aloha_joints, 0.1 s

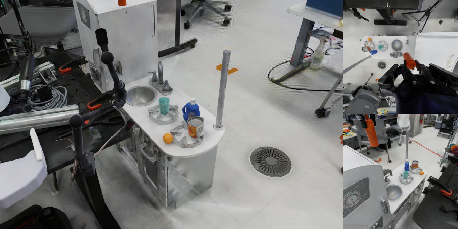R joints 19 19 6 -106 -4 127 22, 578 264 498, 1 1 -100, -9 100 1, 34. Camera 85 -890 865, 41 65 -64, 84 -54 0
[0.336, 0.339, 0.103, -1.851, -0.066, 2.210, 0.391, 0.39]

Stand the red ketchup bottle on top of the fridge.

[0.387, 0.403, 0.112, -1.733, -0.085, 2.135, 0.462, 0.00]
